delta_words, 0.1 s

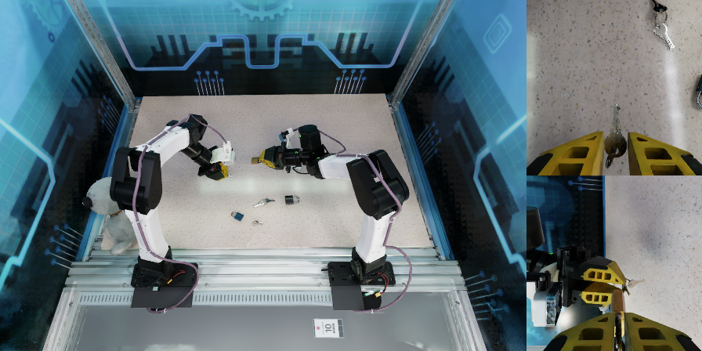R -10 819 546, -94 30 16, 31 95 2, 3. L -142 864 514, 56 82 -11, -4 -11 -99, 14. Camera 946, -1 86 51, 100 1 0

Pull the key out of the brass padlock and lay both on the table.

R left 14 down 29 near 10 tipnear 4 ccw 6 tipright 4 close 3 L left 41 away 2 tipaway 3 ccw 7 tipleft 7 close 14
